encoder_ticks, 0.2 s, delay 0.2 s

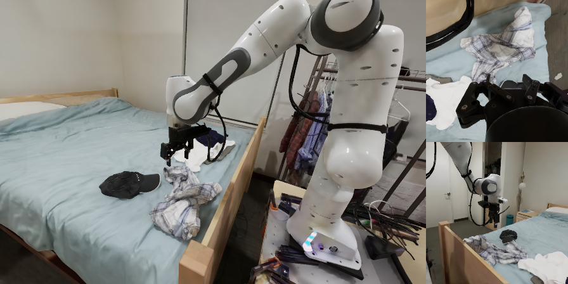R joints -7 11 11 -127 -3 137 24, 546 34 206, 0 0 -100, 29 96 0, 88. Camera 191 527 587, 35 -84 -41, -90 -42 10
1966,2171,2171,603,2011,3612,2319,88

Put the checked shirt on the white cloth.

1969,2201,2167,589,2000,3655,2350,80
